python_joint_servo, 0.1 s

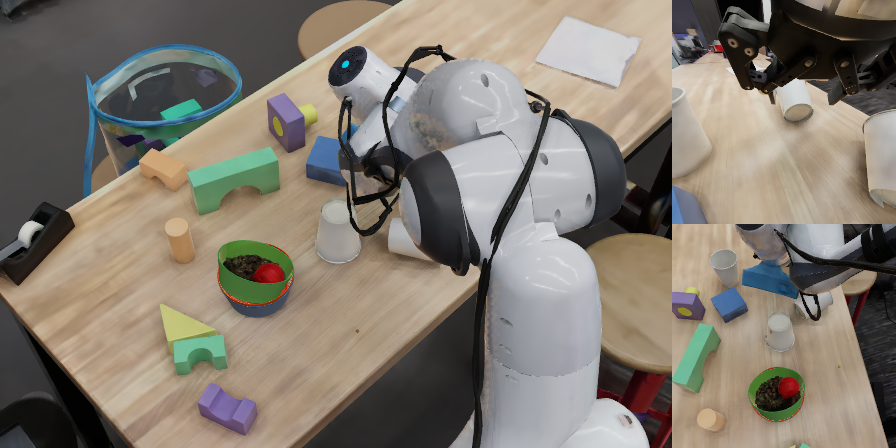R joints -14 17 -8 -116 -41 131 112, 528 -310 59, -12 -52 -85, -97 25 -1, 89. Camera -187 394 1130, 52 -35 -78, -56 -83 0
arm.servo_j([-0.236, 0.293, -0.135, -2.032, -0.711, 2.287, 1.955])
arm.gripper.move(0.089)

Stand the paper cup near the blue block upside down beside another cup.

arm.servo_j([-0.254, 0.293, -0.135, -2.068, -0.765, 2.366, 1.896])
